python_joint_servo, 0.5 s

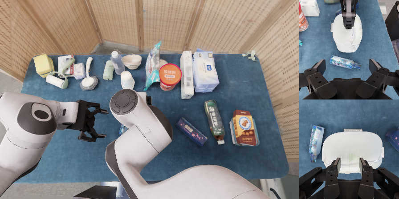R joints 15 0 23 -140 -8 136 -4, 377 14 159, 1 -12 -99, 5 -99 12, 38. L joints 23 -15 -16 -156 -55 122 88, 373 172 191, 4 -65 -76, -100 -5 0, 85. Camera 253 -11 839, 34 1 -94, 6 -100 1
right.servo_j([0.256, 0.001, 0.395, -2.450, -0.148, 2.376, -0.076])
right.gripper.move(0.038)
left.servo_j([0.410, -0.268, -0.280, -2.722, -0.961, 2.121, 1.544])
left.gripper.move(0.085)

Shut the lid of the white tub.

right.servo_j([0.249, -0.213, 0.347, -2.418, -0.038, 2.151, -0.224])
right.gripper.move(0.085)
left.servo_j([0.409, -0.268, -0.279, -2.722, -0.960, 2.121, 1.544])
